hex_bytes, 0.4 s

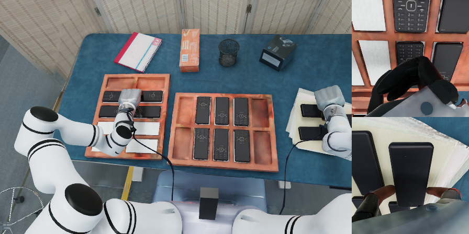R 472 841 409, 20 98 -2, 7 0 100, 54, tips -6 85 130, -14 134 147, -18 83 83, -33 84 73, -48 86 62. L -246 822 458, 21 98 1, 4 -2 100, 66, tips 12 82 131, 27 137 147, 33 80 94, 46 78 77, 62 74 66. Camera 889, -11 89 44, 99 12 0

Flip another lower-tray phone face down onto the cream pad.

7FB7FF89E7FE7747E7AE680080080080080080080080080080080080080080080083F80987082385A7FC44A800800800800800800800800800800800800800800800
